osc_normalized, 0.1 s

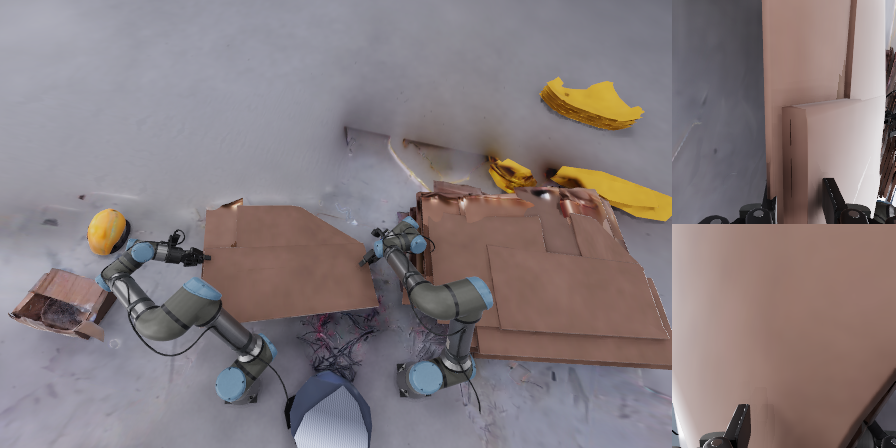R 506 -175 125, -45 72 -53, 26 -47 -85, 67. L 525 556 179, 4 -84 -54, 19 -52 83, 32. Camera -59 23 1620, 47 -4 -88, -3 -100 3

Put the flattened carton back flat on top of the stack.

[0.010, -0.006, 0.034, -0.005, 0.006, -0.016, -0.53, 0.009, 0.000, 0.010, -0.009, -0.012, -0.005, 1.00]
